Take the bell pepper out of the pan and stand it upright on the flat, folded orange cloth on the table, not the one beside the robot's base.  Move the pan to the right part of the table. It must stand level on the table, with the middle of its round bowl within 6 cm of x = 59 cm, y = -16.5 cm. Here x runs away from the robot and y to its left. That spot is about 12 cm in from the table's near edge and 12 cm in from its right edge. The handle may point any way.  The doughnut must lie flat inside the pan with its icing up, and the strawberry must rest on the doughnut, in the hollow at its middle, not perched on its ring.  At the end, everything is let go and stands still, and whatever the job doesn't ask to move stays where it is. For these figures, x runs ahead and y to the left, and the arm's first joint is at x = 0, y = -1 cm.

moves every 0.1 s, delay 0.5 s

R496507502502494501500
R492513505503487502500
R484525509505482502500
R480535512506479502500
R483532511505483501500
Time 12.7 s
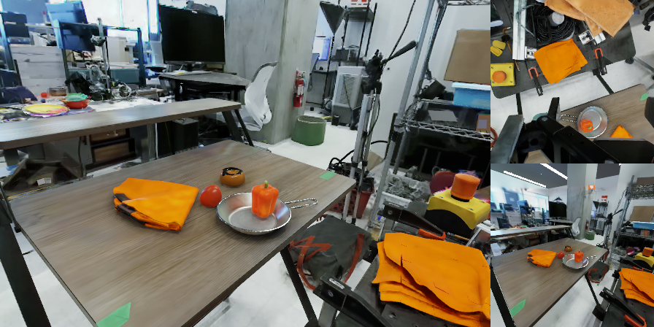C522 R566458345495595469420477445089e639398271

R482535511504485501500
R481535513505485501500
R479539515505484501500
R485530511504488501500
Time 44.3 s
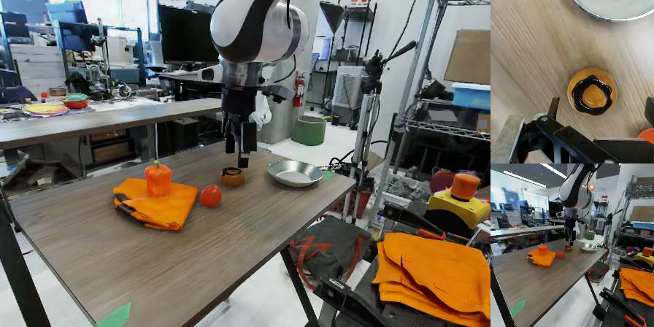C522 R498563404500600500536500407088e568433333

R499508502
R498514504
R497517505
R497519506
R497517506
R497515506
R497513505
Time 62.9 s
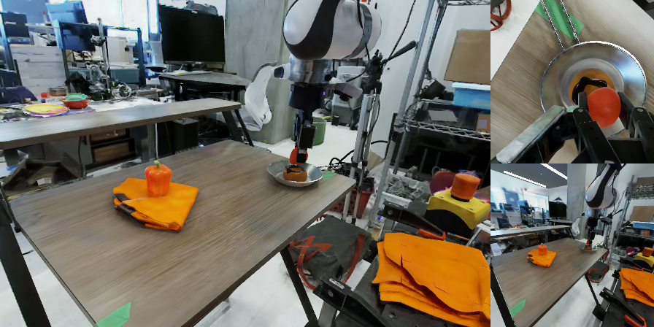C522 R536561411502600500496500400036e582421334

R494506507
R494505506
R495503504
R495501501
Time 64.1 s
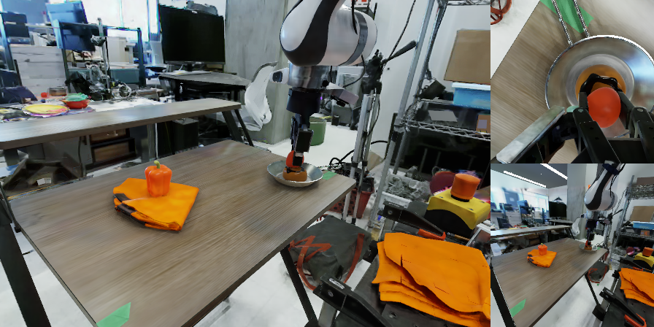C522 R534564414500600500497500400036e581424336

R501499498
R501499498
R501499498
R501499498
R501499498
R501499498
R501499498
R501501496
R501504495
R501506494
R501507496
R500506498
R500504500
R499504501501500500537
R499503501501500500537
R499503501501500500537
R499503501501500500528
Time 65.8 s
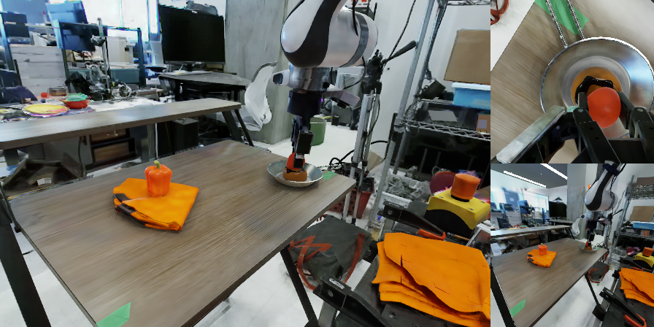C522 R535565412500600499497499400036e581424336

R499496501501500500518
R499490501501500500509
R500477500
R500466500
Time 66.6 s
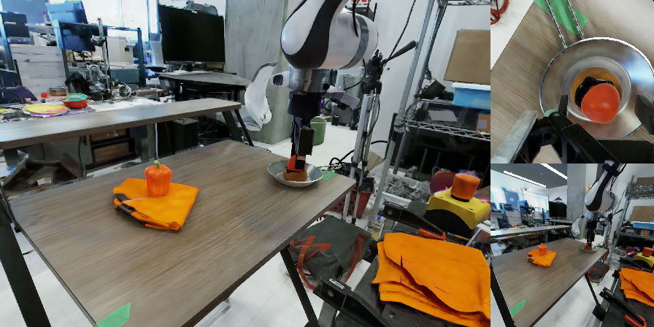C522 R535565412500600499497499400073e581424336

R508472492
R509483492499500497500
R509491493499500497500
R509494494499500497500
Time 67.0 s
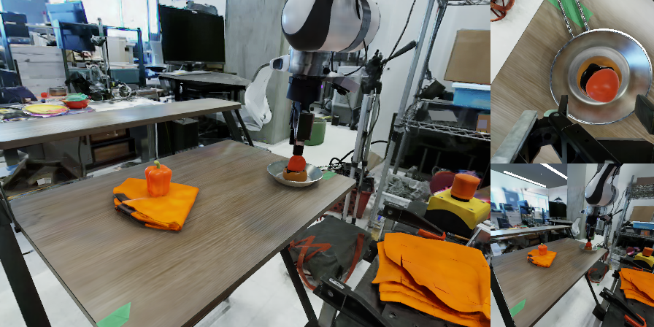C522 R533553414498600501497501400073e584419333

R508494495499500497500
R507493495499500497500
R507493496
R505493498
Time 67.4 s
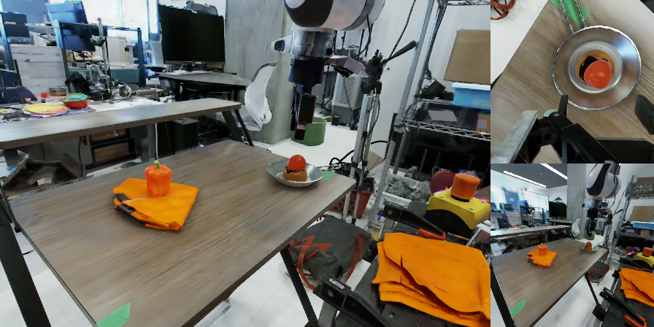C522 R533548414497600501497501400073e586416330

R503496498
R501498499
hold
hold
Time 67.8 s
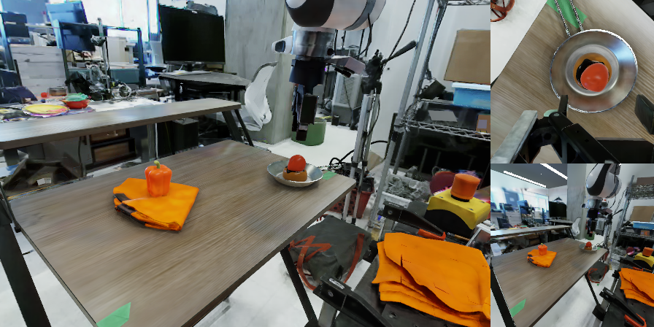C522 R534547413499600500498500400073e586416330

R500502501
R500502501
R499501502
R499501502
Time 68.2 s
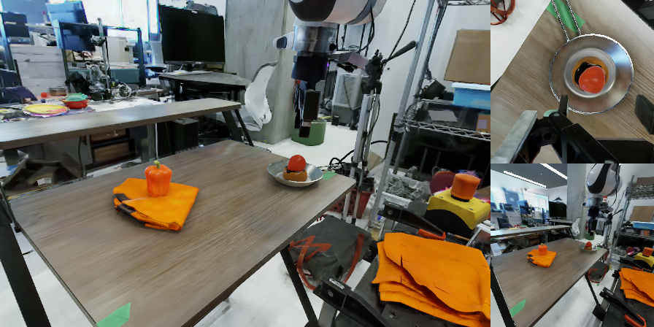C522 R535546412500600500497500400073e586415329

R499501502
R499501502
R499501502
R499501502
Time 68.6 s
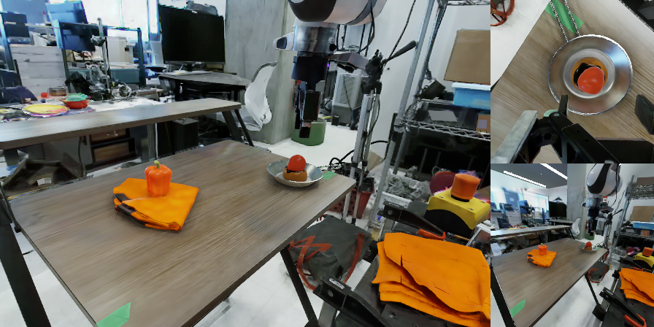C522 R535546412500600500497500400073e586415329

R499501502
R499501502
R499501502
R499501502
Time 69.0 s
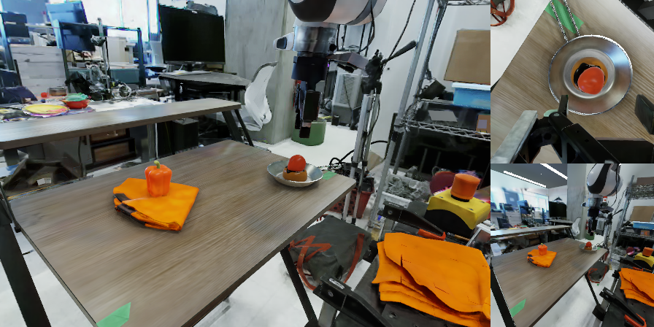C522 R535546412500600500497500400073e586415329

R499501502
R499501502
R499501502
R499501502
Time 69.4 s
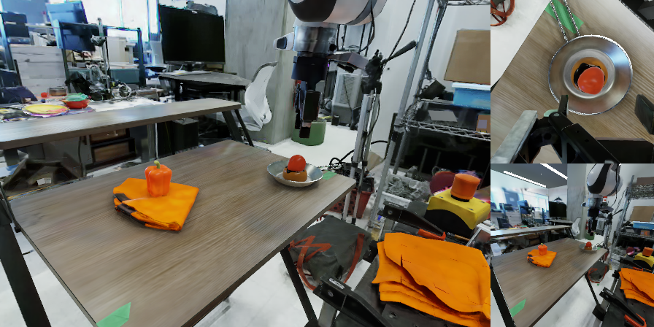C522 R535546412500600500497500400073e586415329

R499501502
R499501501
hold
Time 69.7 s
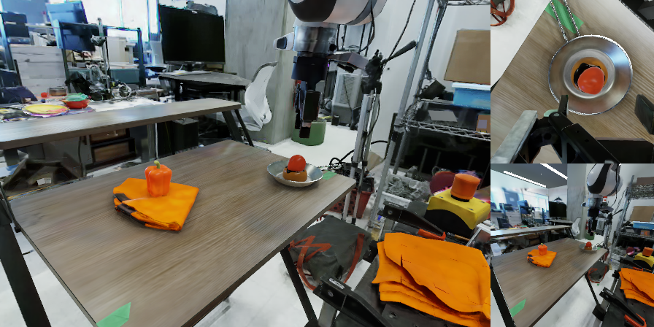C522 R535546412500600500497500400073e586415329

done
